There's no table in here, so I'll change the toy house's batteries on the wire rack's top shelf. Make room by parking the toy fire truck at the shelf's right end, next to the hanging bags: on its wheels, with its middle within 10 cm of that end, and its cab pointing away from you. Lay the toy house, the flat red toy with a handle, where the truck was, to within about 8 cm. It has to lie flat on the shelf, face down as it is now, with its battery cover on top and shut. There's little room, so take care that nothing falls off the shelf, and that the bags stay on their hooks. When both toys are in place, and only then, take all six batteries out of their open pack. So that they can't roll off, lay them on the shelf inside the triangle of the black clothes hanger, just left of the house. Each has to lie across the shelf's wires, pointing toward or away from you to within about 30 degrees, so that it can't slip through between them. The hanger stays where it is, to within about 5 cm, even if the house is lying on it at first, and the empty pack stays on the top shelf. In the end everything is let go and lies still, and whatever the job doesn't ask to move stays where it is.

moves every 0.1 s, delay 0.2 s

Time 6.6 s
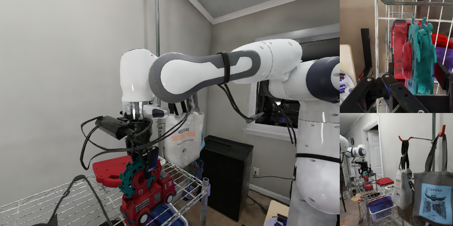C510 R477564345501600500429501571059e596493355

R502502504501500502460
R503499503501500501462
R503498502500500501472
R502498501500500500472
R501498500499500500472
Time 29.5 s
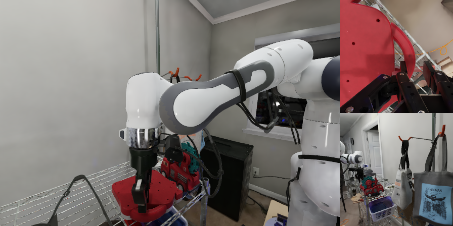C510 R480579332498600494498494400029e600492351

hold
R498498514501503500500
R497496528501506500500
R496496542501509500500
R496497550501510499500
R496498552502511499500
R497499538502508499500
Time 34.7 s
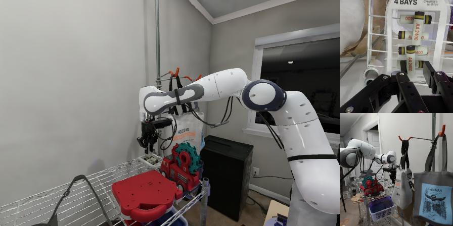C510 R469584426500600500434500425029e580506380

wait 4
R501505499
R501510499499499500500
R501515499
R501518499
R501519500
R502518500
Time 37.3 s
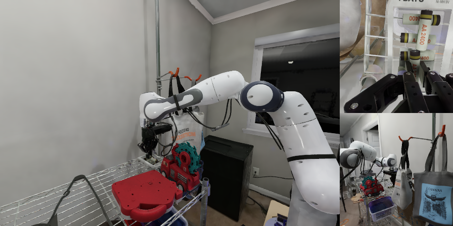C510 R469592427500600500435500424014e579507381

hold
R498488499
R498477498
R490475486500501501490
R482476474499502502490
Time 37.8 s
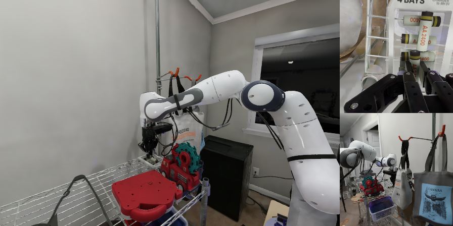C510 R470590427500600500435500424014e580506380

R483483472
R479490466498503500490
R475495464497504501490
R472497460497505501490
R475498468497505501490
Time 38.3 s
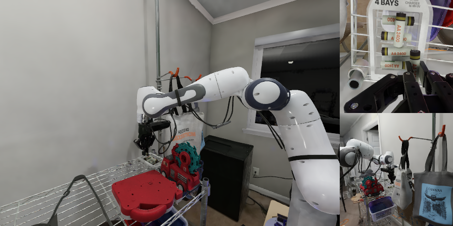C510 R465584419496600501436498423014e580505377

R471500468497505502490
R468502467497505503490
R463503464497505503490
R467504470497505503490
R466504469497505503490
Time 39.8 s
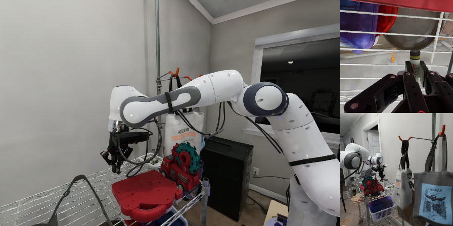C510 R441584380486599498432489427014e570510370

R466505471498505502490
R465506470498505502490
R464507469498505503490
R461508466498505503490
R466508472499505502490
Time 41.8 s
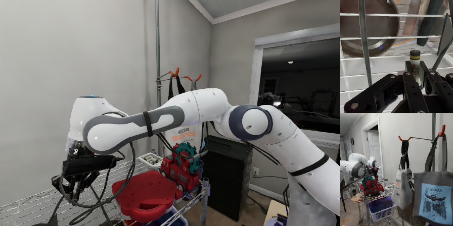C510 R417591350477597495430480431014e553526361

R491507501501504500490
R491507501500504500490
R492507501500504500490
R492506501500503500490
R494502501
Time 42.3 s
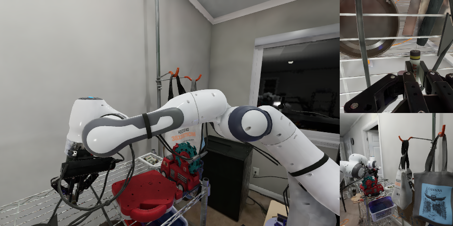C510 R416593350477597495429480432014e552528361

R496499501
R499498501
R501498501
R503498501
R504499500
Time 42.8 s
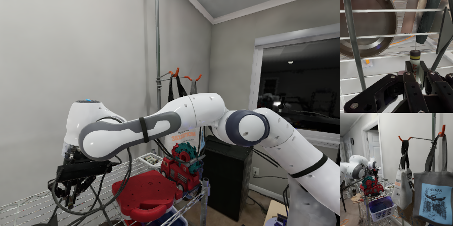C510 R414594350476597496428479434014e551530360

R504499500
R504500500
R503499500
R502499500
R502499500
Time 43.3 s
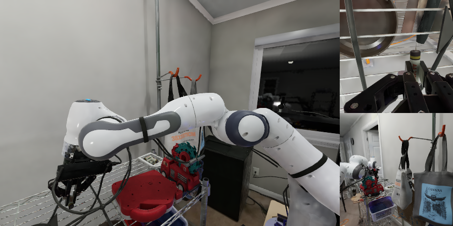C510 R414594350476597496428480434014e551530360

R502499499
R502499499
R502499499
hold
hold
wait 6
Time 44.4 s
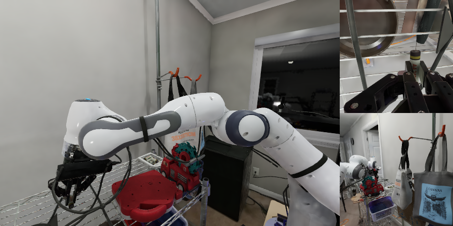C510 R414593350476597496428480434014e551530360

hold
hold
hold
hold
hold
hold
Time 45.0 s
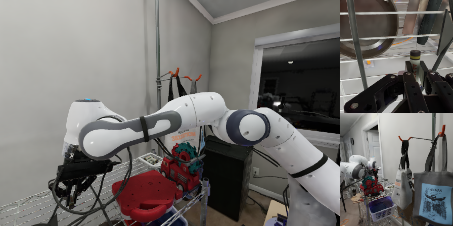C510 R415594350477597496428480433014e551530360

R499500501500500500514
R499500501500500500509
R499500501500500500509
hold
R502490501
R504481502
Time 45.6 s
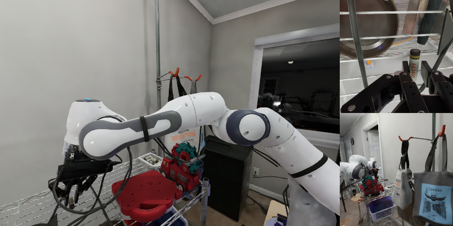C510 R415594350477597496428480434022e551529360

R515478512500500498500
R525478521500499497500
R525484520500499497500
R530490523500498496506
R534495524499497496506
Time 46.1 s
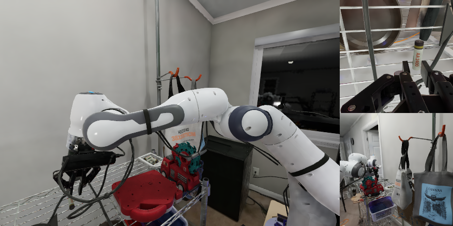C510 R418587355477597498427481434022e554526361

R538497525498497495505
R540497527498497495500
R540496528498497496500
R540496528498497496500
R540496527498497496500
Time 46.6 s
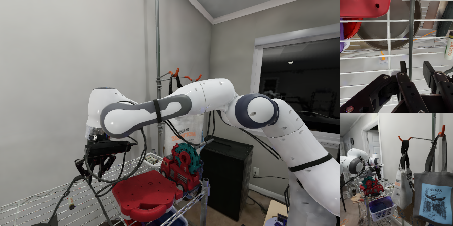C510 R430585369483598499427487433028e562516366

R540496527498497496500
R539495526498497497500
R539495526498497497500
R538495526498497497500
R537495526498497497500
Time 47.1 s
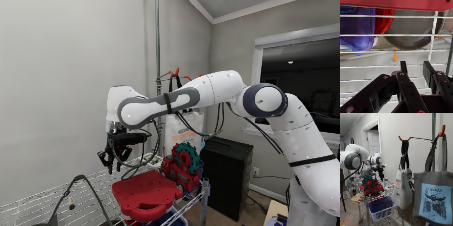C510 R442584381487599500428491431028e570509369

R536494526498498497500
R536494527498498497500
R535494528498497497500
R535494528498497497500
R534494529498497497500
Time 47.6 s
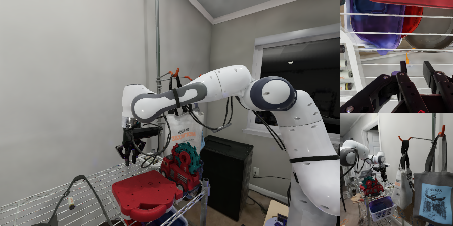C510 R455583394492600501429495430028e578504371

R533494528498497498500
R531495526498497498500
R527496523498498499500
R522496518498498499500
R517497514498498499500
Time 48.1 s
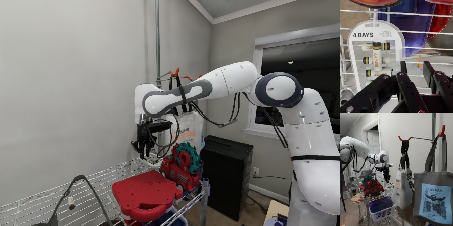C510 R468582408498600501430499429028e584501372

R513497509498498500500
R507497504498498501500
R504499502498498501500
R502500501497498501500
R501501501497498501500
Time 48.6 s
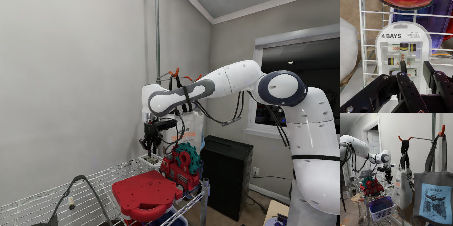C510 R476582414501600502430502429028e587499372

R501502502498498501500
R501502503498498502500
R500502503498498502500
R499500502498498502500
R496498501498499503500
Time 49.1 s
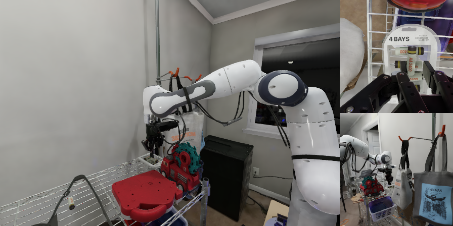C510 R478584416502600501431503428028e588499372

R494497499498499503500
R493496498498499503500
R492496497498499503500
R492496497498499503500
R493497498499499503500
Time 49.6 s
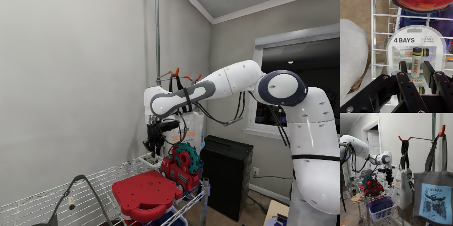C510 R480585417503600501431503428028e588499372

R494497500
R494499501
R495500500
R497501500
R498501500
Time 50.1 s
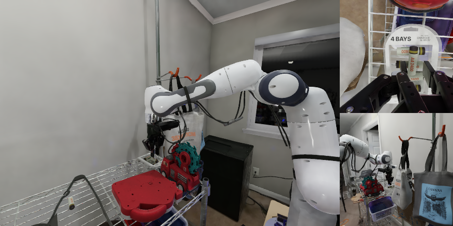C510 R478584416501600500431500427028e589499372

R498501500
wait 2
R500507500
R500513499500499500500
R500518499
R500521499
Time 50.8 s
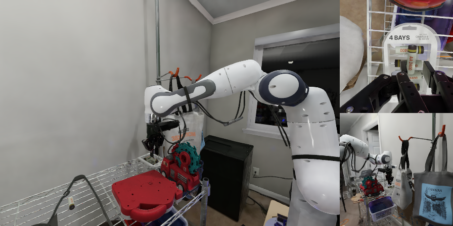C510 R478584416500600500431500427028e588499372

R500520500
R500519500
R500514501
R500509501
R500505501
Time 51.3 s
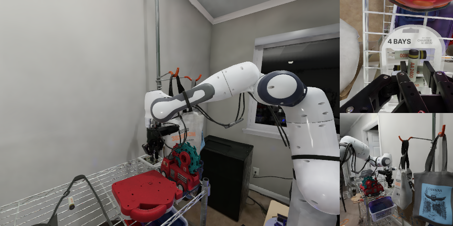C510 R478591416500600500432499427028e588499372

R500503501
R500503501
R500503501
R500502501500500499472
R500501501500500499472
R500500501500500500475
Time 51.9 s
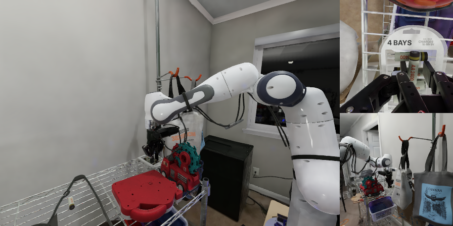C510 R478592416500600499432499427026e587499373

R500500501501500500485
R500499501501500500487
R500499501501500500487
R500499501501500500487
hold
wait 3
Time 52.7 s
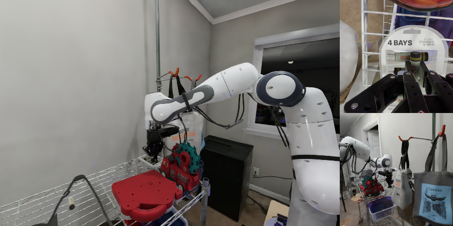C510 R478592416500600500432500427014e587499373

R500488499
R500477499
R490474488
R482474477499501501490
R484481474
R480488469498503499490
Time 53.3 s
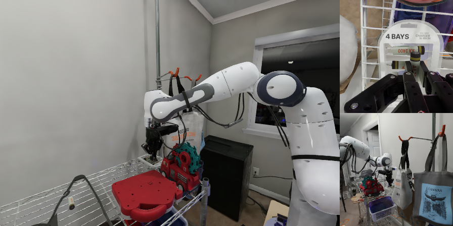C510 R475588416498600501433499426014e587499372

R478494467498503499490
R473497465497504499490
R477499472497503499490
R474500473498503499490
R472501473498504499490
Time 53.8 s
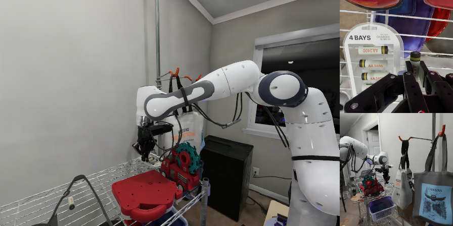C510 R467584404494600501432497427014e585500370

R468501469498504500490
R473501474498503500490
R472501474498503500490
R470501473498504500490
R466500470498504501490
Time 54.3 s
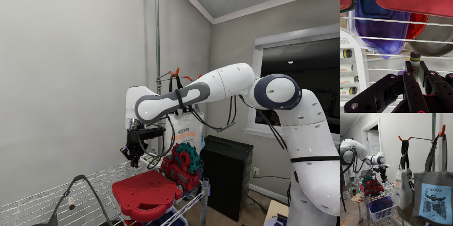C510 R457585392492600500431495427014e579503370

R471501475498504500490
R470501474498503500490
R469501473498503500490
R466501470498504500490
R473501475498504500490
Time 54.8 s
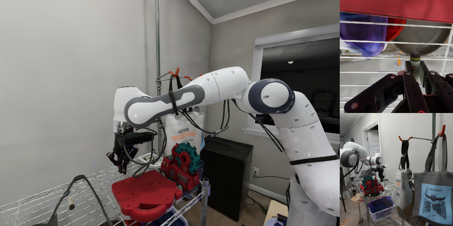C510 R447585381490599499430492429014e573507369

R472502474498504500490
R471502473498504499490
R468502470498504500490
R473503475498503499490
R474505476498503499490
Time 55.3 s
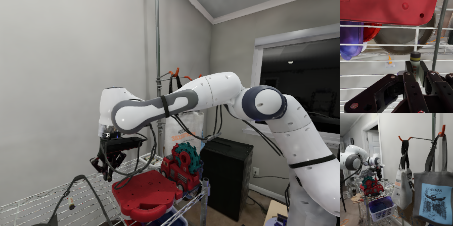C510 R435586369486599499429489430014e565513366

R476506480498504499490
R477506482498504499490
R480506484499504498490
R484505488499503498490
R488508493499503498490
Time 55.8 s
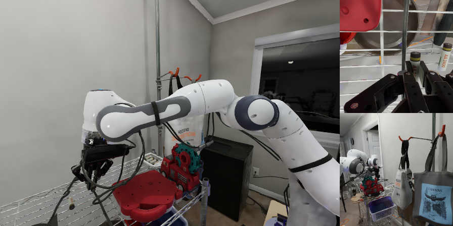C510 R426588359483599498429486431014e558520363

R493509498499503497490
R496510502499503497490
R498510503499503497490
R499510503500503497490
R499510502500503498490
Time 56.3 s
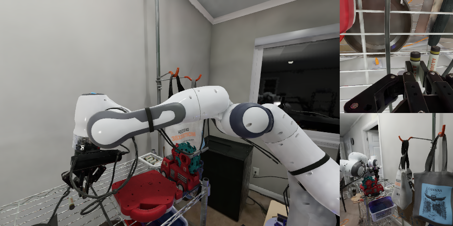C510 R422591356483598497429486431014e554525362

R499509502500503498490
R499506502500503498490
R498503503500503499490
R498501504500503499490
R498501504499503499490
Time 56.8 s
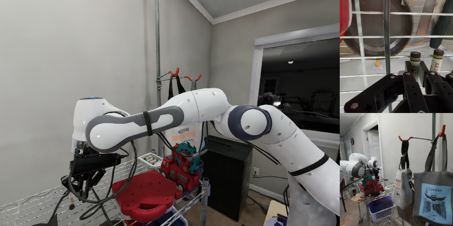C510 R422594356484599498429487431014e553526362

R499501504499503499490
R499501503499503499490
R500501502
hold
hold
R502500499
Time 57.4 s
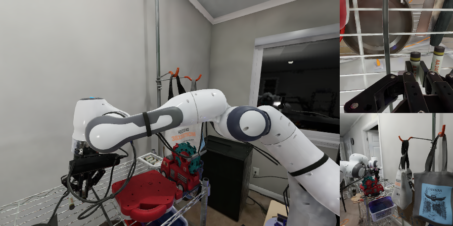C510 R421594357483599498427486433014e553527362

R502500499
hold
hold
hold
hold
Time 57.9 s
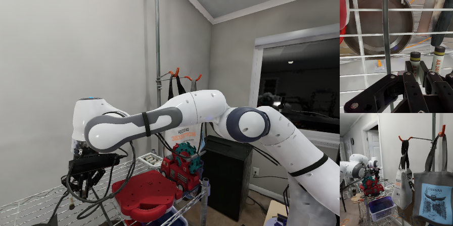C510 R421594357484599498427487433014e552528362

R501500499500500500514
R501499499500500500509
R501499499500500500509
hold
R503490501500501500500
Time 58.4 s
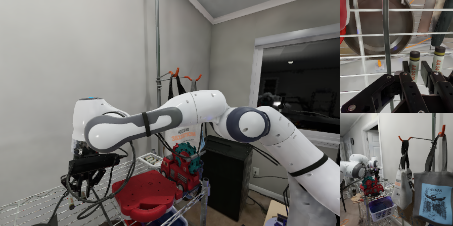C510 R421594357485599498427487433022e552528362

R505480502499502499500
R515477512498509498500
R525477521498516498500
R533482530497521497518
R541488535497524496518
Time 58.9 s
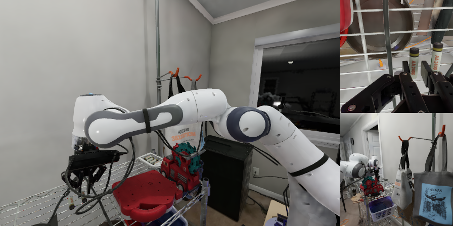C510 R422589359485599498422487439022e554526363

R537494527498518496515
R540497527498518496505
R542499526498520497500
R535500519498516498500
R537500523499517498500
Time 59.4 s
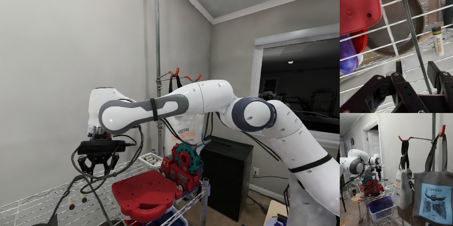C510 R430586370488599498409488459041e559519365

R537500526499520499500
R530501520499516500500
R532500522499517500500
R535500525498519500500
R529500519499516500500
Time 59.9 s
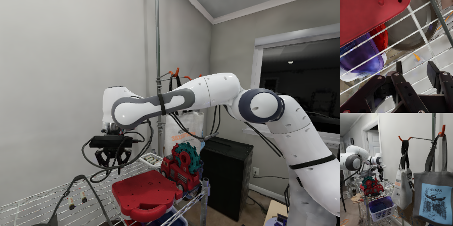C510 R441585379492600499402492481040e566513367

R531500522499517500500
R533500524499520500500
R528501518499516501500
R531501521499517501500
R533501523499519500500
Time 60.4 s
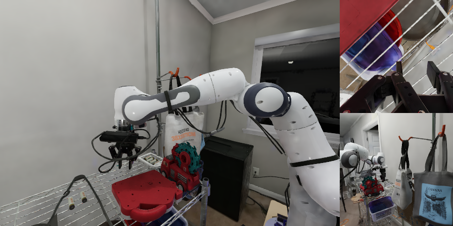C510 R450585389495600499400495505040e571508368

R528501517500516501500
R530501520500517500500
R532501522500519500500
R527502517500515501500
R530502520499517501500
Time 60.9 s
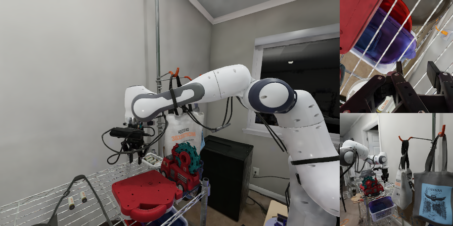C510 R459585399497600499404498527040e577504369

R532502522499519500500
R527502517500516501500
R526503516500515501500
R525504513500514501500
R523504512500513501500
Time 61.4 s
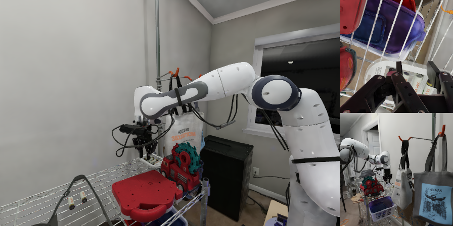C510 R468585409499600499412500548040e581502370

R521504511500512501500
R515503505500508501500
R512506502500506502500
R510507500500505502500
R510509501500505502500
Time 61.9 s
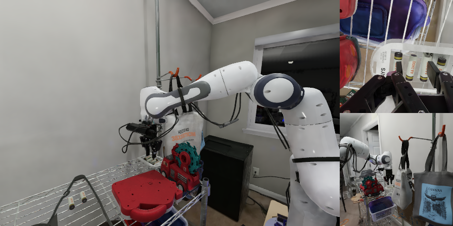C510 R474585415501600500420501561040e584500370

R509509502501505502500
R509508502501505502500
R509508502501505502500
R508507502501504502500
R507505501501502503500
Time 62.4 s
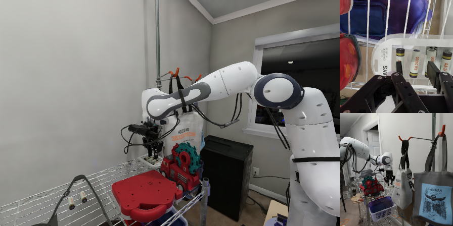C510 R476587417502600499425502566040e584500370

R505504499501501503500
R504502498
R504502497
R503502497
R503502497
